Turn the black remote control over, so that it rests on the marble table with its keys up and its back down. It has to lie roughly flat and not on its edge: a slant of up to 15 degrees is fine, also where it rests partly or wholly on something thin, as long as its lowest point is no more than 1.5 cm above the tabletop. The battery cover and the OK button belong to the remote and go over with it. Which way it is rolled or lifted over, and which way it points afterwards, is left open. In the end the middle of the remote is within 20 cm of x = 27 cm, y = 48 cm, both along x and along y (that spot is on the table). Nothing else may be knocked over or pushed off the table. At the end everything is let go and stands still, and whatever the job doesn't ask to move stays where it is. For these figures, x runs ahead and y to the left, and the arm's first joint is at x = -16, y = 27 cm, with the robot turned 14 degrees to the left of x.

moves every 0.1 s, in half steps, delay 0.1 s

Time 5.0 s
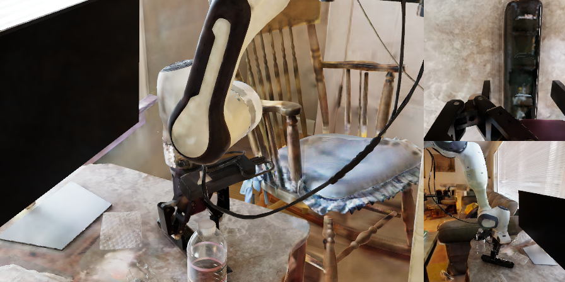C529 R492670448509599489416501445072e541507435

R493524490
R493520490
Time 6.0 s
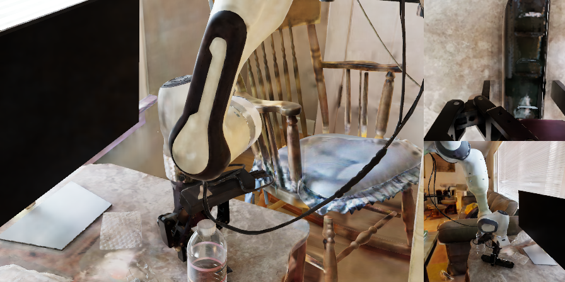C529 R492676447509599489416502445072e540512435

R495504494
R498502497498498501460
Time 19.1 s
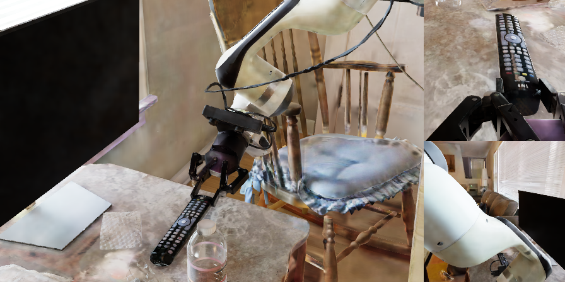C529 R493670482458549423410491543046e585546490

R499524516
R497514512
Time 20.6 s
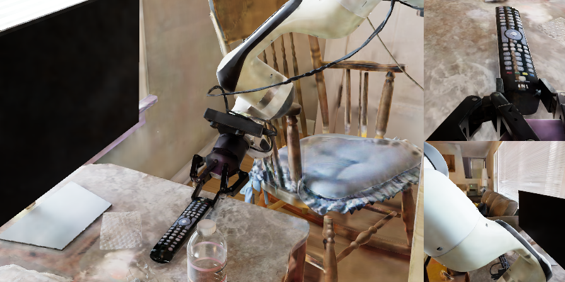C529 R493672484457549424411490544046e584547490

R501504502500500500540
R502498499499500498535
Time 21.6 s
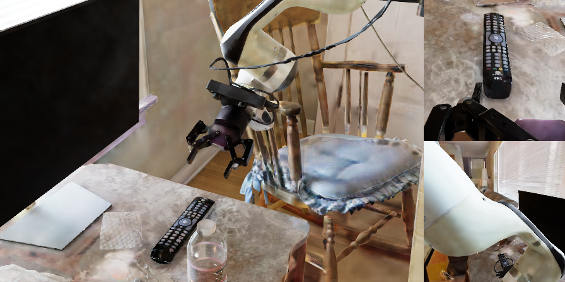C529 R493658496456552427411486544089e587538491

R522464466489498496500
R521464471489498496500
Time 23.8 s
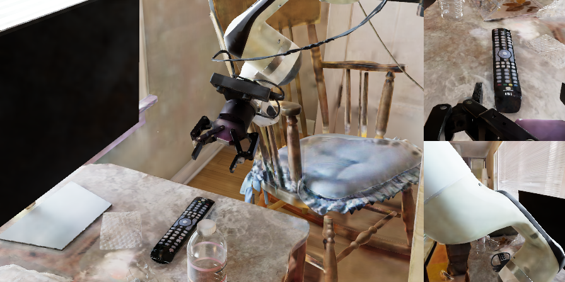C529 R496654491457550424411490544089e588533491

hold
hold
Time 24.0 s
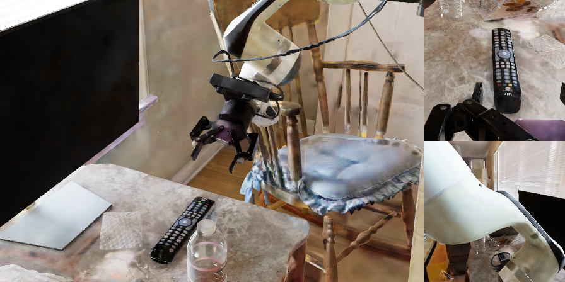C529 R496654491457550424411490544089e588533491

hold
hold
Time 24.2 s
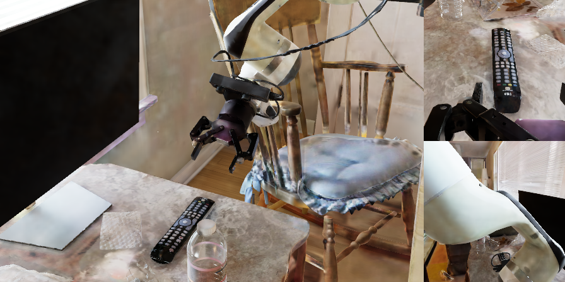C529 R496654492457550424411490544089e588533491

done
